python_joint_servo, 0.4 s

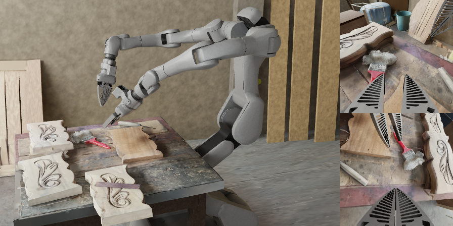R joints -24 -62 -57 -67 4 5 72, 638 -362 124, 29 34 -89, 95 0 31, 0. L joints -5 13 117 -78 -105 18 15, 644 -174 81, 48 -51 -72, -75 -66 -3, 50. Camera 1000 1686 821, -32 -88 -34, -94 34 0
right.servo_j([-0.427, -1.078, -0.996, -1.169, 0.069, 0.086, 1.260])
right.gripper.move(0.000)
left.servo_j([-0.095, 0.232, 2.046, -1.361, -1.840, 0.314, 0.258])
left.gripper.move(0.050)

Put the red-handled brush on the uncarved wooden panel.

left.servo_j([-0.063, 0.252, 2.048, -1.202, -1.715, 0.313, 0.059])
left.gripper.move(0.051)
